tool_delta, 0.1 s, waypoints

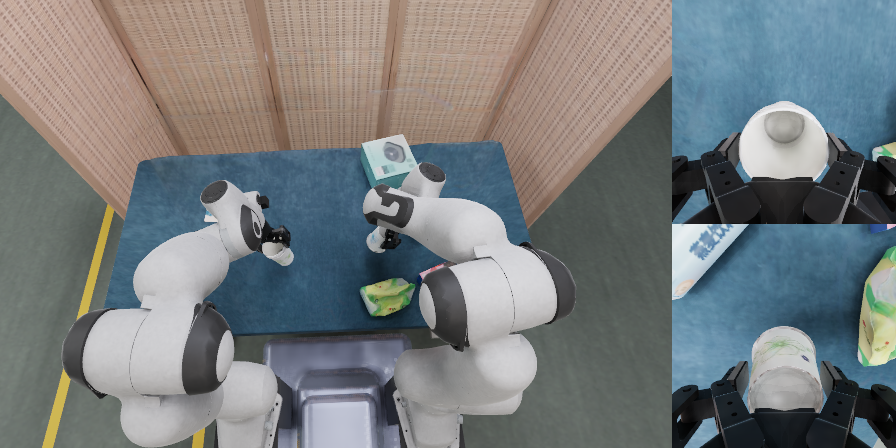R 128 1090 535, -27 96 -4, 5 -2 -100, 64. L -199 1062 487, 26 96 2, 96 -26 9, 71. Camera 1218, -1 88 47, 100 2 0

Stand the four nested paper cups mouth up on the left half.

R509501537502526501499 L503495539524500498499
